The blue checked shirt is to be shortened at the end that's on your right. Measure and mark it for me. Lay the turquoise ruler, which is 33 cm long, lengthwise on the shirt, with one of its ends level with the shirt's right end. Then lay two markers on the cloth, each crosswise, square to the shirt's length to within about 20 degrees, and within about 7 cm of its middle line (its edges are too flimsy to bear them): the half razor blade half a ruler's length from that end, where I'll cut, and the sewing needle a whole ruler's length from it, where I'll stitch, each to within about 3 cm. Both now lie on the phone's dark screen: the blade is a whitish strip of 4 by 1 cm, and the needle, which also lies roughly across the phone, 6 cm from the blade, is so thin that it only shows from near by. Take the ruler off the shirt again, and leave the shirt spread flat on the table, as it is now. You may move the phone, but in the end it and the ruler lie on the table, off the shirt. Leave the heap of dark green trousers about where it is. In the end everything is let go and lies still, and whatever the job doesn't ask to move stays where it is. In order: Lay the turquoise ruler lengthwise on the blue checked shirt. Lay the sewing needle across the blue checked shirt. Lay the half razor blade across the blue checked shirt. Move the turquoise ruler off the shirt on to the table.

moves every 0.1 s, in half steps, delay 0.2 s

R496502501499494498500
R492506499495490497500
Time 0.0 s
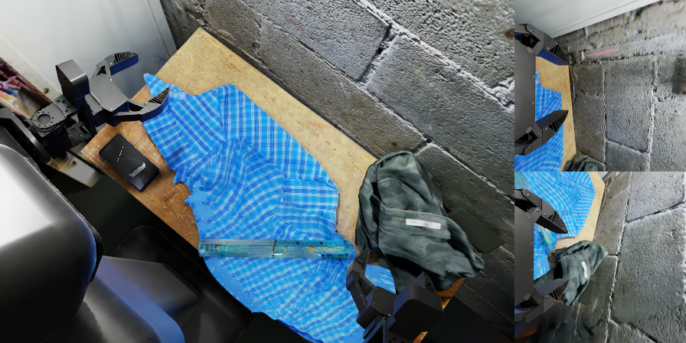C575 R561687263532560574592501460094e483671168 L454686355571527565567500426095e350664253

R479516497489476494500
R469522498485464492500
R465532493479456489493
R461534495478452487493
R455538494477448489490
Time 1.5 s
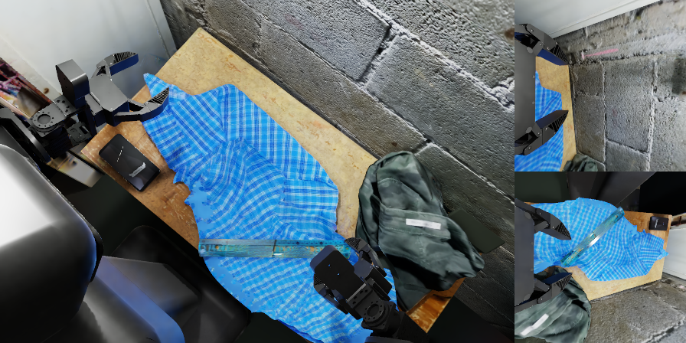C575 R535707263480590539564481575072e526637157 L454686355571527565567500426095e350664253

R483536507478448484495
R485534513480450486493
R483532517482452489495
R490530516485460489495
R493526514488468492500
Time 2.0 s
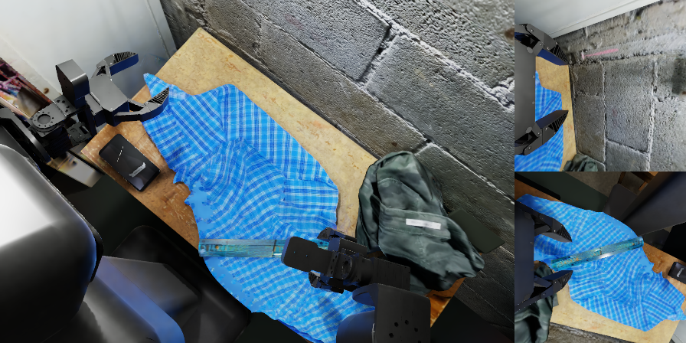C575 R530716264481598511520493598063e538639171 L454686355571527565567500426095e350664253

R495516510492480494500
R498510507495488497500
R498504504497494500500
hold
hold
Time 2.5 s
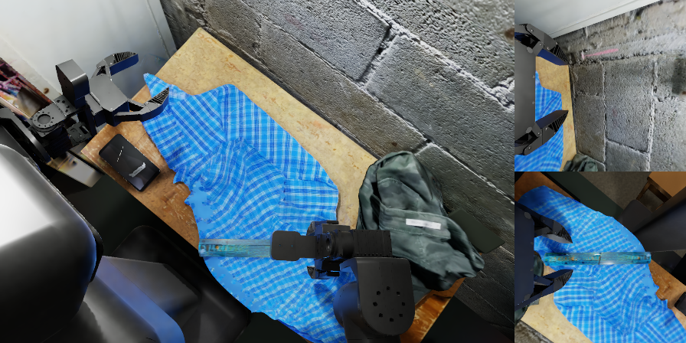C575 R528720266484599501503500600060e538647179 L454686355571527565567500426095e350664253

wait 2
R498510501
R494518502
R487536506500498500500
R484548509
R483546505
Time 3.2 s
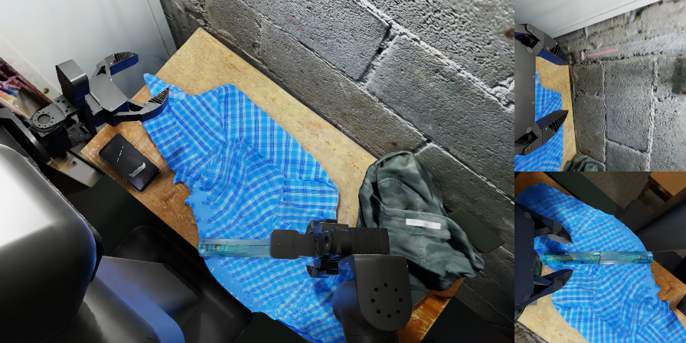C575 R528724267485599501502500600060e537649181 L454686355571527565567500426095e350664253

R489534502
R494524500
R497520497
R499514498500498500470
R497508497500498500470
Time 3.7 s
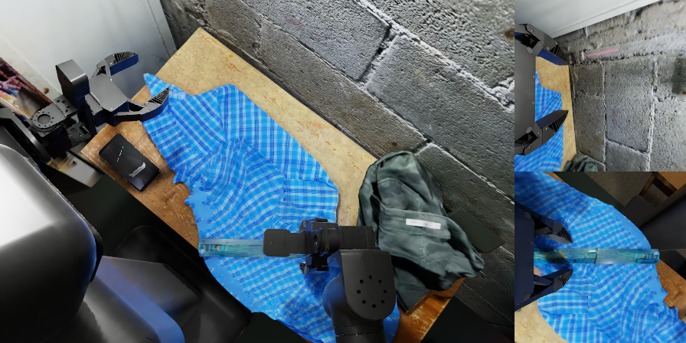C575 R525731268484599501502500600060e535652183 L454686355571527565567500426095e350664253

R499504498500500500477
R499502498500500500486
R499502498500500500486
R499502498500500500487
R499490498500506500490
R499480498500512500490
R503458495500526500490
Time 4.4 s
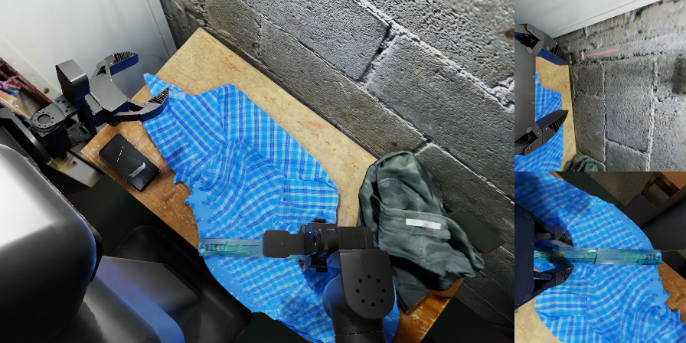C575 R525732267485599501502500600045e535652182 L454686355571527565567500426095e350664253

R506444489500538500490
R519450464501548502490
R531462444501554502490
R546482422499556498490
R548492412500556500490
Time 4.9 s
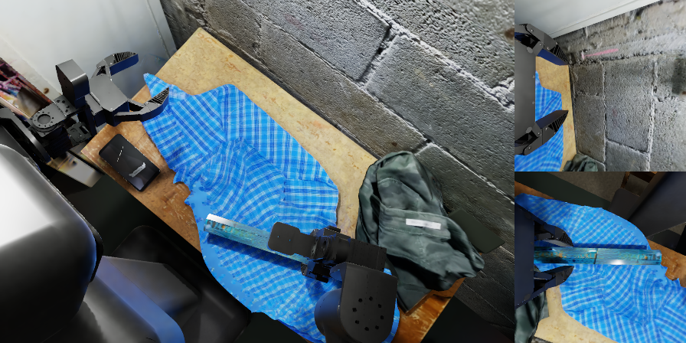C575 R528722263485599506533499594045e534647174 L454686355571527565567500426095e350664253

R553498403498556501490
R556498403497556500490
R548510415497554500490
R542520426499550498490
R523540453500528500490
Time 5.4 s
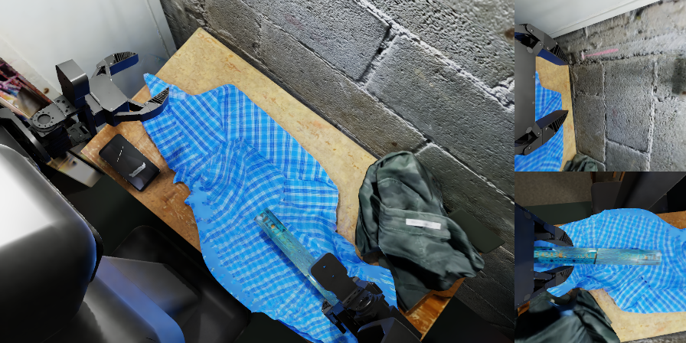C575 R542721241490599512575500566045e531631158 L454686355571527565567500426095e350664253

R514554477500508500490
R503544492
R502528499
R501514502500500500514
R501506502500500500514
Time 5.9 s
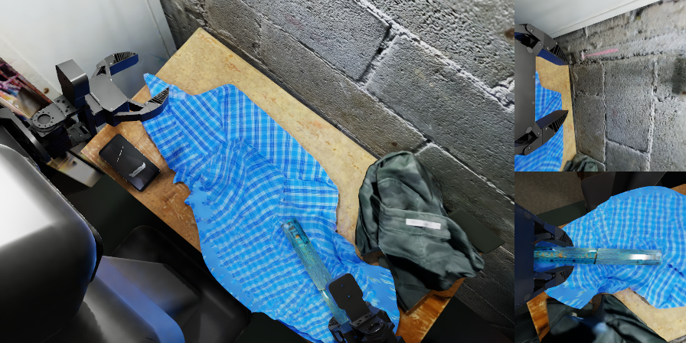C575 R546731233492599513585500552045e524635153 L454686355571527565567500426095e350664253

R503500503500500500512
R503498503500500500505
hold
hold
hold
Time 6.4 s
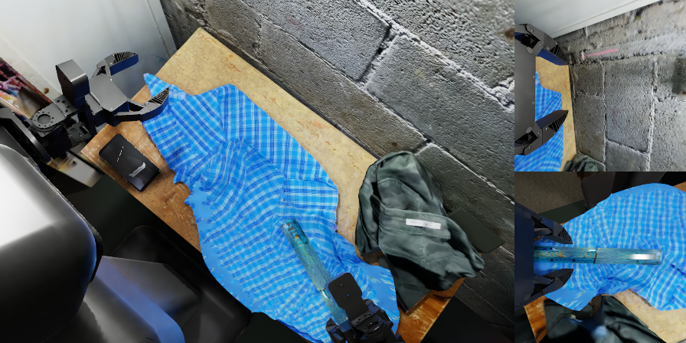C575 R546732233492599513585500552057e523635153 L454686355571527565567500426095e349663253

R501492502504500502500 L492508494495496504500
R500484500508500503500 L484516488491494505500
R500468494516502510500 L467536468481486512484e469472492
R502454490523502514500 L450554456472480517484e465464488
R514454482522502513500 L439568436464478523470
R516460478519502513500 L428576433460472524477
R512472484512502508500 L427576431457470524470e510480460
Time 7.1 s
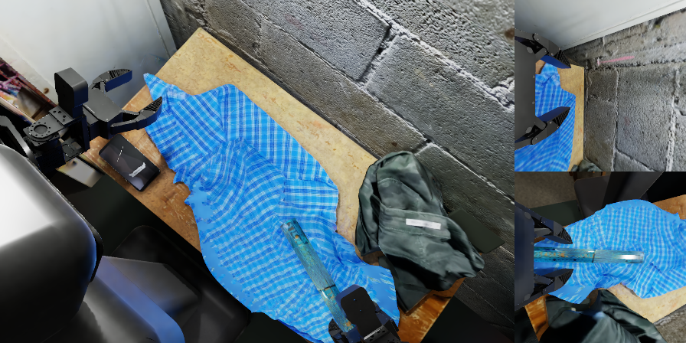C575 R546725233484595526585500553057e517634148 L445695348559545567576497435081e347659250

R511484488508502503500 L427576431459470526480e516492470
R502492496 L426570437463474525472
R500500494 L430568436463472522480
L442556449470476521478
L456546462475482517486e503516516
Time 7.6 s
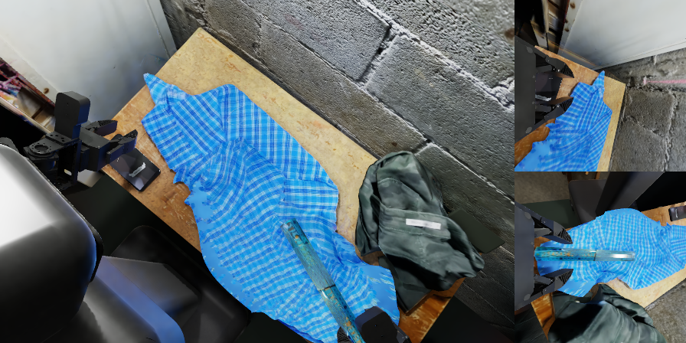C575 R548719231479591535585499552057e511635145 L424717328526580553592496462036e352656240

L469530477484488512489e496512520
L477520489491492508494
L492508494495496504500
Le495502507
Le489500509
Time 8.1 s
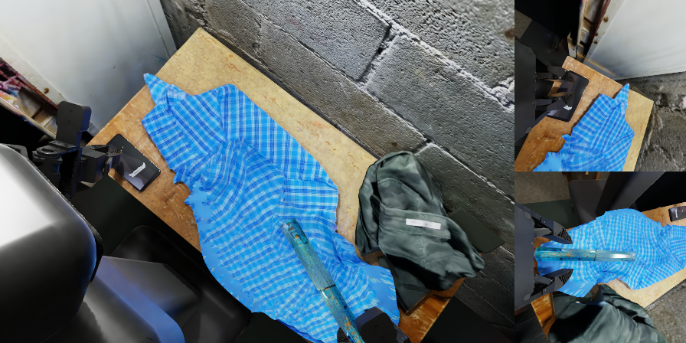C575 R548719230479591535585499552057e511635144 L418724322513589544596500471021e354658240

hold
hold
hold
L501510504
L502520509500502500500
L507534517500504500495e469510546
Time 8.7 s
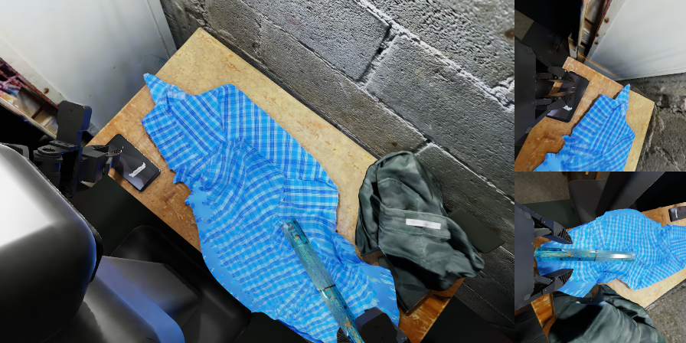C575 R548719230479591535585500552057e511634144 L417724322512589544596501472020e353659242

L510544523500504500495e465514560
L507538520500504500492
L506524513500502500495
L504514507
L503512503e469494538
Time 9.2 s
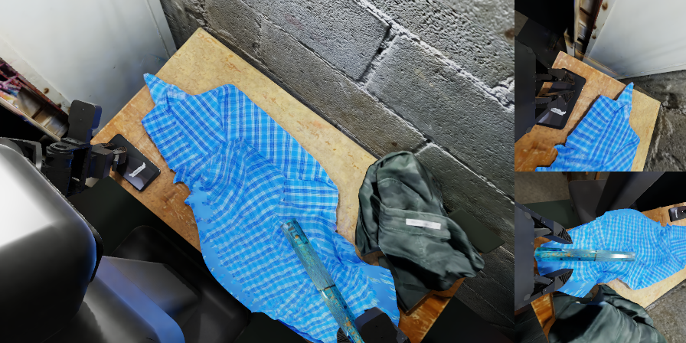C575 R548719230479591535585500552057e511634144 L419732326513589543595501469014e349661250

L500508500499500498488e467490535
L496508495498502501488
L493508495498500501493
L492508497
L492508497
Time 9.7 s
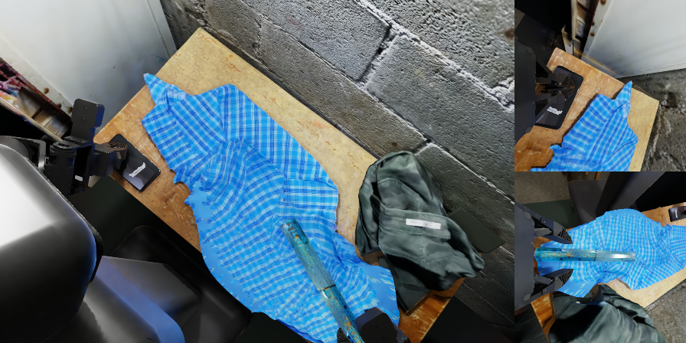C575 R548719230479591535585500552057e511634144 L420733327515589544595499470000e346661255

L493508495
L492494494
L492480494
L498460480e475482508
L504450468e467472508
L505462463
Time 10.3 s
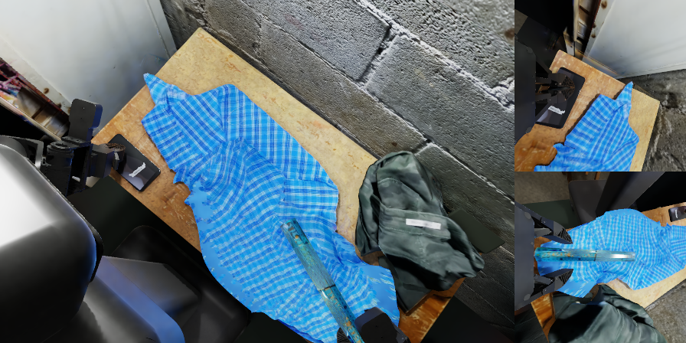C575 R548719230479591535585500552057e511634144 L419729326514589544595500470000e345659254

L503476470
L501490486
L500496494e489494512
Le489498515
hold
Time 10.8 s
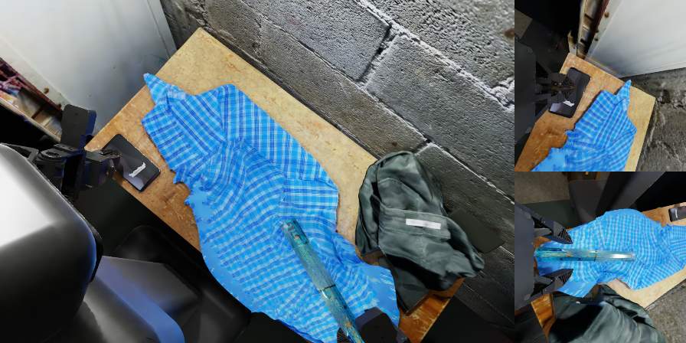C575 R548719230479591535585500552057e511634144 L420724320514589543595500470000e341656254

hold
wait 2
L510500494500504500509
L520500490499508498500
L538500485498512494500
L549498483498514491500e499514533
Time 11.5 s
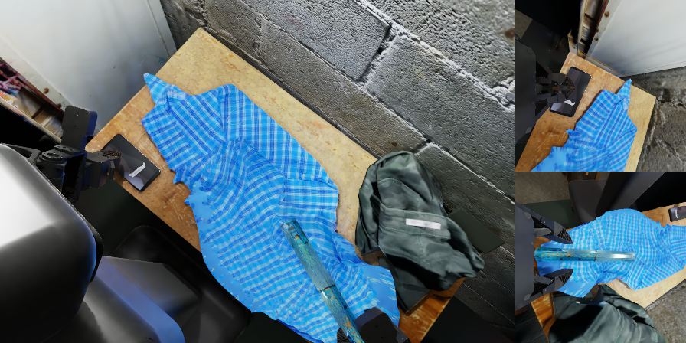C575 R548719230479591535585500552057e511634144 L421724319515589543595499468000e340656256

L557498480498514491500e502518536
L555498481499514493500
L554498479499514493500
L554498479499514493500
L555498478498514491500
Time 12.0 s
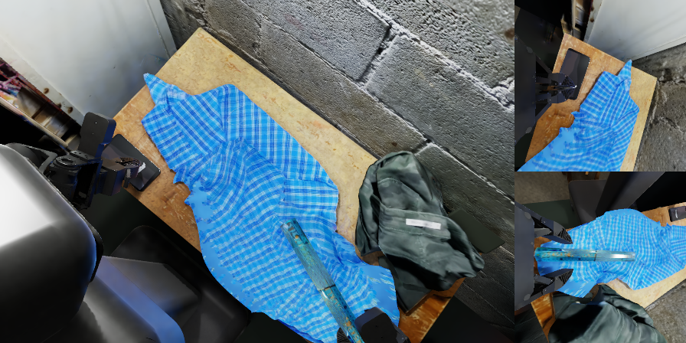C575 R548719230479591535585500552057e511634144 L434724314526589538590493456000e342660262

L557498480498514491500
L555498481499514493500
L555496481499514493500
L555496478498516491500
L555498478498516491500
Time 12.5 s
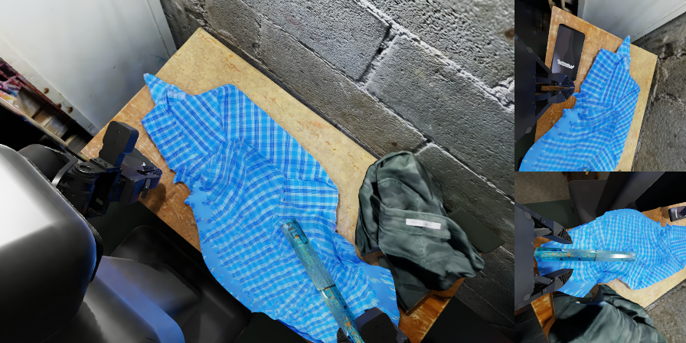C575 R548719230479591535585500552057e511634144 L447723308535588533583487446000e347666266

L554498479498516491500
L555496478498516491500
L554496479498516491500
L555498478498516491500
L554498479499514493500
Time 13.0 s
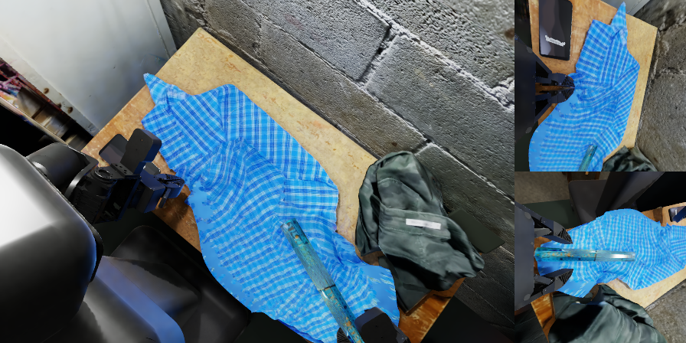C575 R548719230479591535585500552057e511634144 L459723303544586526575481437000e353671270

L555496478499512493500e529520527
L555496478499512493500e532518528
L552498478498510494500
L552498478498510494500
L554498477498510494500
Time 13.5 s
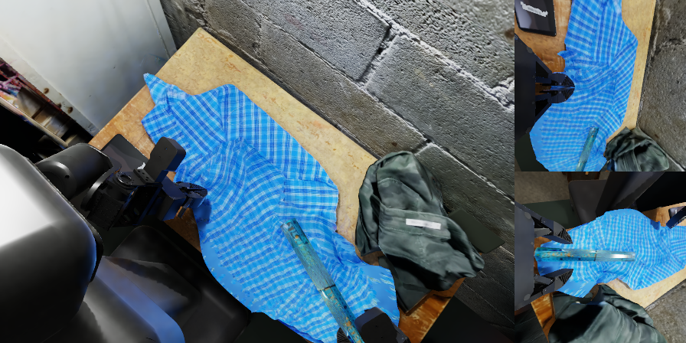C575 R548719230479591535585500552057e511634144 L472723297552584519566475429000e360676275

L552496478500512494500
L552496478500512494500e535514531
L552496478500510494500e536512532
L551498479499508496500
L554498477499508496500
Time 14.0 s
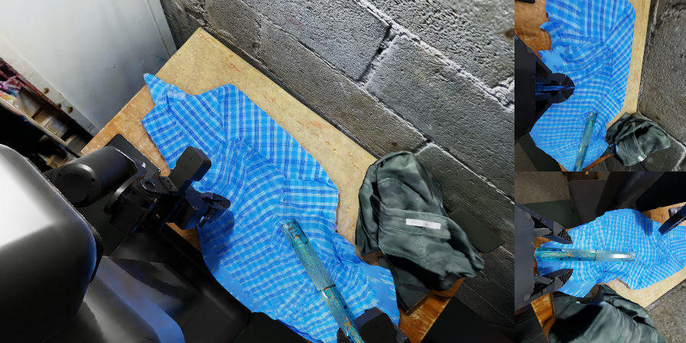C575 R548719230479591535585500552057e511634144 L485723290557581512557471423000e371680279

L554498477499510496500
L553498475500510494500e539508529
L552496478500508494500e536506535
L548500476499510496500
L551502476499510496500
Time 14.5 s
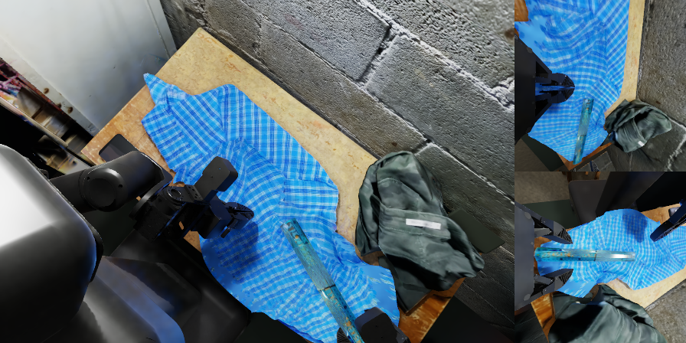C575 R548719230479591535585500552057e511634144 L498723284561579507550468420000e380682283

L541516474499506496500
L530526474e520500517
L514528482e508498525
L505524496
L503514500502502499517
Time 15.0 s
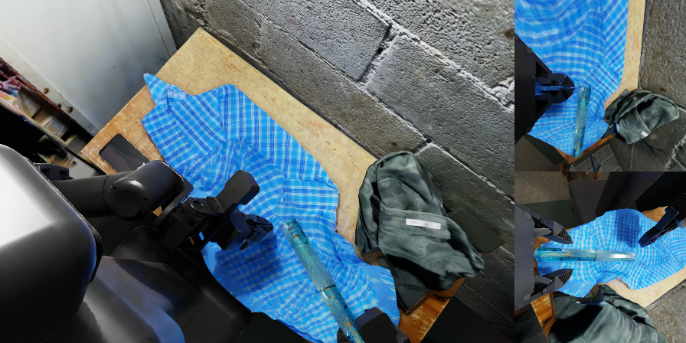C575 R548719230479591535585500552057e511634144 L507726278563578503547466418000e387683286

L501506502500502500517
L503500503500500500513
L501498504500500500505e502498517
L501498504e500498516
L501500504
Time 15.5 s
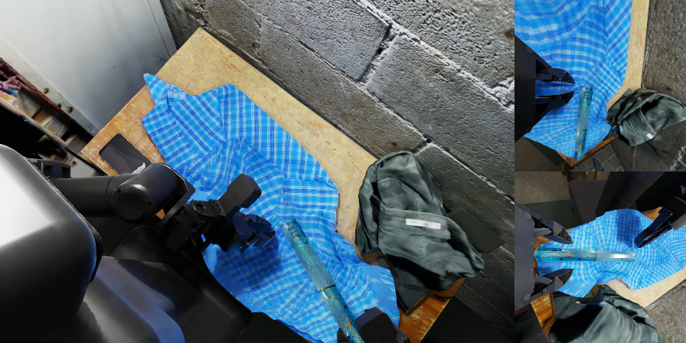C575 R548719230479591535585500552057e511634144 L507729277563578502546465418016e387683288

hold
hold
hold
L497488503501498502500
L492476509
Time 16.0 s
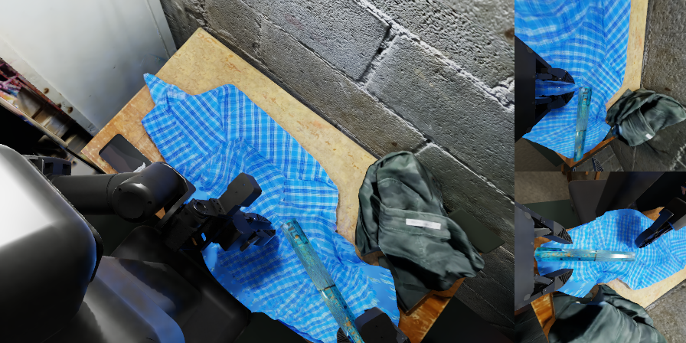C575 R548719230479591535585500552057e511634144 L507729278563578503546466418017e387682290

L470462526502496506500
L443458544506494510500
L415474561508492512505e444488533
L398494566506492513505e421480537
L386506571508490515505
